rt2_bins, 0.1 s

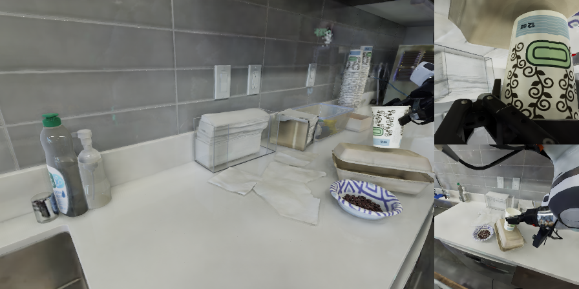R 410 -286 184, 39 77 -51, -83 54 17, 79. Camera 230 488 345, 72 -59 -36, -63 -78 2

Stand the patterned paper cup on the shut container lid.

0 128 128 125 128 128 129 28
